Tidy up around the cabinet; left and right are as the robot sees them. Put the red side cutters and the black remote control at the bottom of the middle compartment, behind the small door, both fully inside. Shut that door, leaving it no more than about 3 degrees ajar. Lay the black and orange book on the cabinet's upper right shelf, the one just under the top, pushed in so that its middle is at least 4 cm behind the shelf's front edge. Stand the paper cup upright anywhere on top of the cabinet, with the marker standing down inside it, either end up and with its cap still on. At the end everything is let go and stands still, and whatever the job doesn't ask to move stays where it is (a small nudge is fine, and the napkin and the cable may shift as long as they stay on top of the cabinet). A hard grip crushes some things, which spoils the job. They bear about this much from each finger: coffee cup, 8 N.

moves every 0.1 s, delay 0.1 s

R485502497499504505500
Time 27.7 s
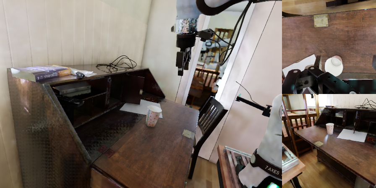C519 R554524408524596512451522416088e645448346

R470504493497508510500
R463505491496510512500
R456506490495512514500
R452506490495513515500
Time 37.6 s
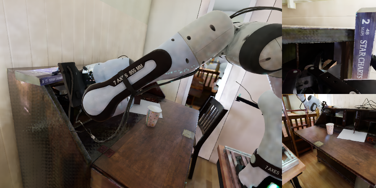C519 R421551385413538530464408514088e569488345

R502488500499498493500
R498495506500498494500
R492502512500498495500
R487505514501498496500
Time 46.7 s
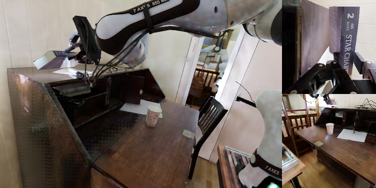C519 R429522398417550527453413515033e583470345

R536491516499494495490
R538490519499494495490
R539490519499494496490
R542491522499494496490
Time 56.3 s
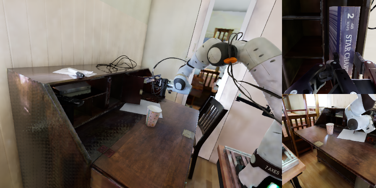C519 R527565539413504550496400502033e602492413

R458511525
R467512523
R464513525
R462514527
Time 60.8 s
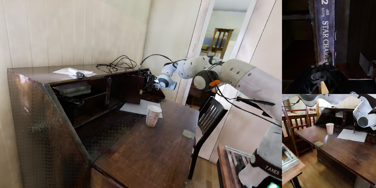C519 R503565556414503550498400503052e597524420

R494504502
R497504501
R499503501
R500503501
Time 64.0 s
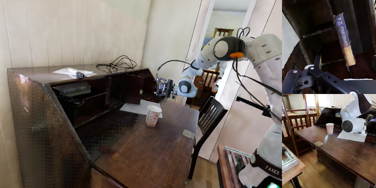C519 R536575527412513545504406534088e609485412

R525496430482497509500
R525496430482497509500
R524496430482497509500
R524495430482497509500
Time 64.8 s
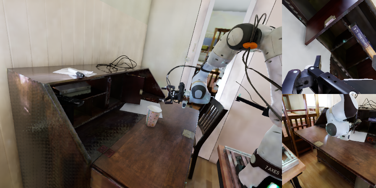C519 R550581498408518535511427567088e617473405

R516495430482498509500
R514496430482498509500
R513495432482498509500
R510496432482499508500
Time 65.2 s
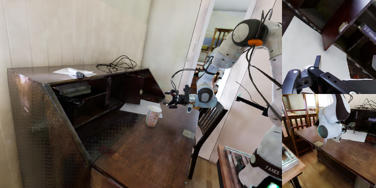C519 R554584486407519531513439578088e619470403

R507496431481499508500
R505496432482499508500
R501497432482499508500
R499498433482499507500
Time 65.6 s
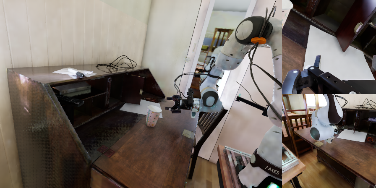C519 R556588472406521526514455588088e620468401

R497499433481499507500
R494499433481499507500
R492499434482500506500
R490499436483500506500
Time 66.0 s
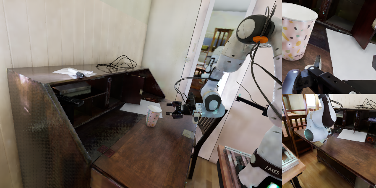C519 R555593458405522521514472595088e620467400

R492495447487500505500
R493494453488501505500
R494493459490502505500
R494493461491502504500
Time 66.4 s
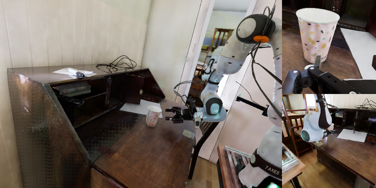C519 R553597447404523516513486598088e619467400

R494493464492502504500
R495492467493502504500
R495492471494502504500
R496492473495502504500
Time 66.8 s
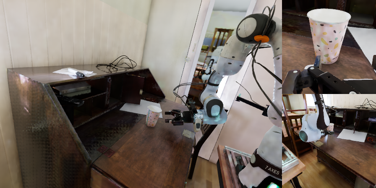C519 R551598441404523514513493599088e619467399

R496492474495502503500
R496493474495502503500
R496493474495502503500
R497493476496502503500
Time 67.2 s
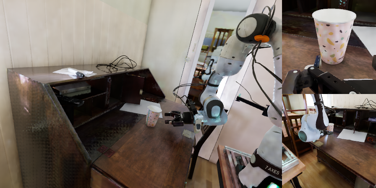C519 R550599438404523513513498599088e618467399

R498492479498502503500
R499491482498502503500
R499491483499502503500
R499491484499502503500
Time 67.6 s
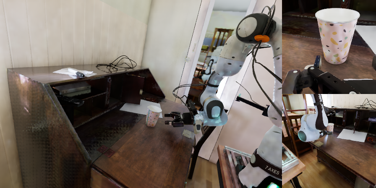C519 R550599437404523513513499599088e618467399

R499491484499502503500
R499492485
R500493488
R501494492
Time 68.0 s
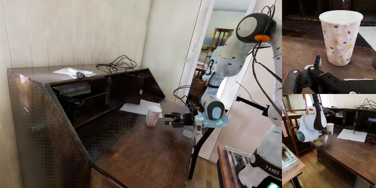C519 R550598434403521514514502599088e618467399

R501494497
R501496500
R501498501
hold
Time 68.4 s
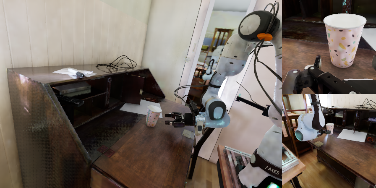C519 R550596432403521514515501599088e618465397

R501503501
R501504501
R501504501
R501504501
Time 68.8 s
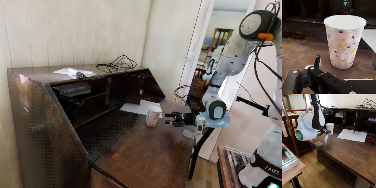C519 R550596432403520514515500599088e618465397

R501504501
R501504501
R501504501
R501504501
R501503501
R501503502
R500502502
R500501503
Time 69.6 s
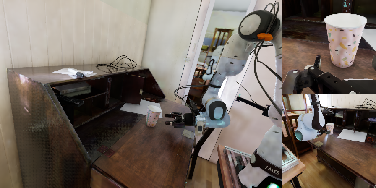C519 R550597432403521514515501599088e618465397

R500500503
R500500503
R500500502
hold
hold
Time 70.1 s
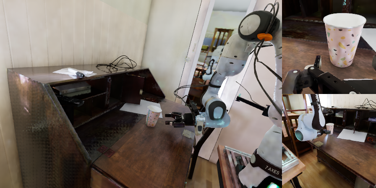C519 R550597432403521514515500599088e618466397

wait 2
R489502502
R478504504
R467507506
R459509504
R458511502
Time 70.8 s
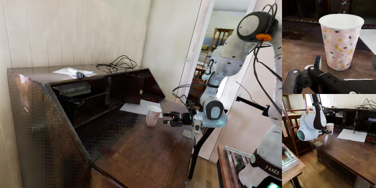C519 R546597435403520516516500599088e617467398

R462510502
R468509502
R478507501
R481506501
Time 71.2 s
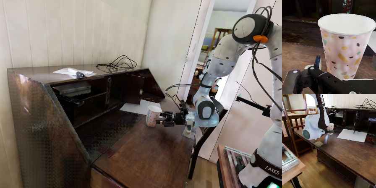C519 R536600436403520515515499599088e612469399

R483505500
R483504499
R483503498
R483503498
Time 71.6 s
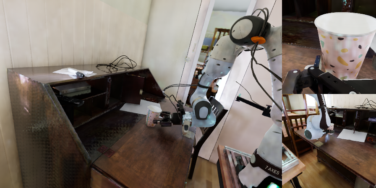C519 R533601437403520515515499599088e611471400

R483503498
R484503498
R487503498
R489502497
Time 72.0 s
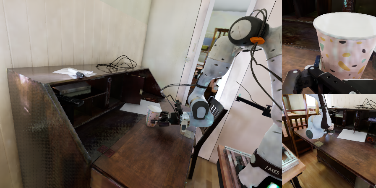C519 R530601438403520515515498599088e609472401

R492501497498500499490
R493501497498500500490
R493500496498500500493
R493500496
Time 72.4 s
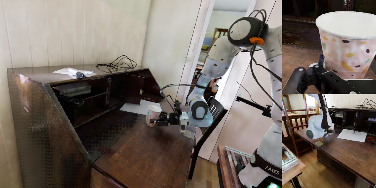C519 R530602438403520515515498599078e609472401

R494500496
R495500497
R498500499
hold
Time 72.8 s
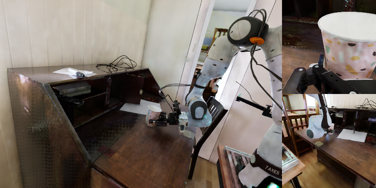C519 R528602437403521515515500599078e608472400

hold
hold
hold
hold
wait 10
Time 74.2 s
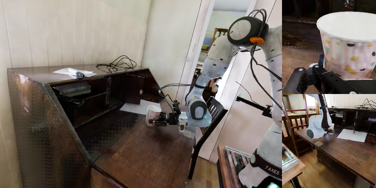C519 R528602437403521515515500599078e608472400

hold
R500493499
R500486499
R500479499
R500473499
R501462497
R502454494
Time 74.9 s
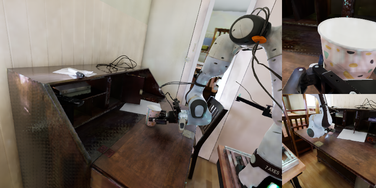C519 R528598439403520515516500599078e609470398

R499443493
R494435493
R485428495
R477425497500497499500
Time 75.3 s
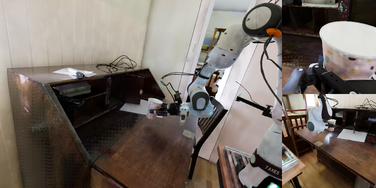C519 R527585442403520517517500599078e614462389

R471424499500497499500
R467425502499497498500
R465426505499497498500
R463428508500497499500
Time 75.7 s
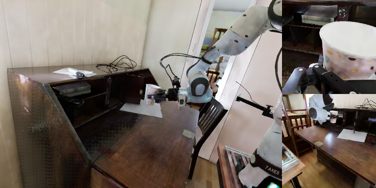C519 R518561445403520516517500599078e620454375

R463429509500497499500
R463432510500497499500
R461437511499497499500
R458442511500497499500
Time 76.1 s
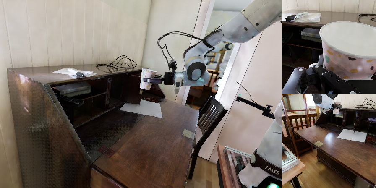C519 R509542450403520515516500599078e623451368

R456455511
R454466511
R460480509
R456491511499498498500
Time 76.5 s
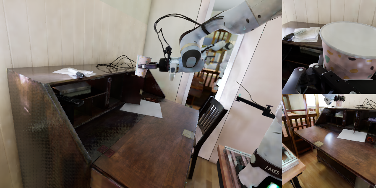C519 R499526454403519515515500599078e622451367

R452498514499498498500
R455501513
R450505514
R448507515
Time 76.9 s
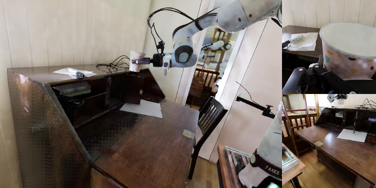C519 R489523457403520514515500599078e618453371

R450508514
R447508515
R445508516
R448508515
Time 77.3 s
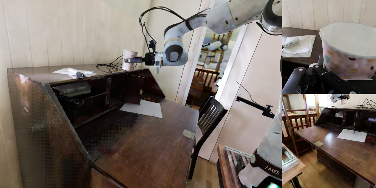C519 R476524462403520514514500599078e610459379

R446508515
R444508516
R448507515
R446507516
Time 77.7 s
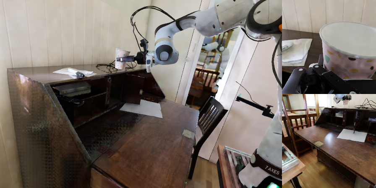C519 R466525466403521514514500599078e603464384

R444508516
R447507515
R447509515
R449510514
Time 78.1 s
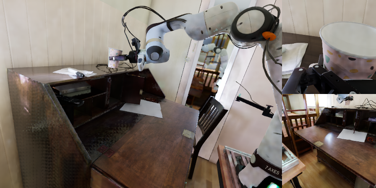C519 R454526470403521513514501599078e595472389

R458509512
R466512509
R474515506
R481517503
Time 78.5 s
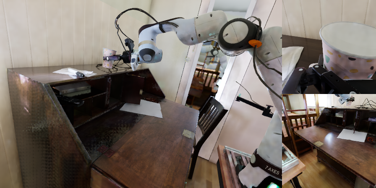C519 R446528474403521513514501599078e589480392

R485518500
R487518498
R488516497
R489514496
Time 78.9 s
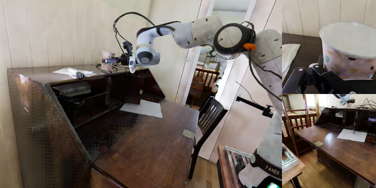C519 R444533475403522513514502599078e587484394

R489512495
R490512495
R490512495
R490510495503499501500
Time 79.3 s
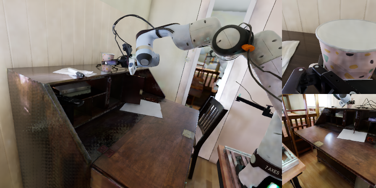C519 R444535476403522513514503599078e586485394

R490508495503499501500
R490505495503499501500
R490503495503499501500
R490502495503499501500
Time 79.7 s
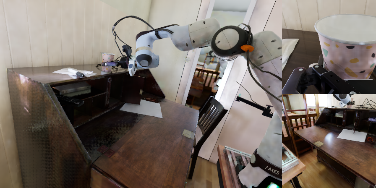C519 R444537476403522514515503599078e586486395

R490503494503499501500
R491503495
R493503497
R496502500
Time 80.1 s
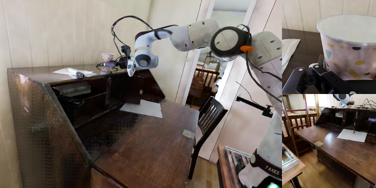C519 R442538474403521513513501599078e585487395

hold
R501499502
R502499501
R502499500
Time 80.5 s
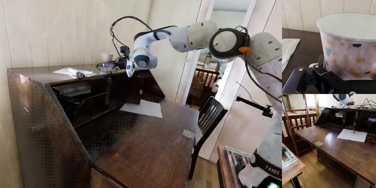C519 R441538474403521513514500599078e584488395

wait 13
R501500499500499500510
R501500499499499500510
R501501499499499500507
hold
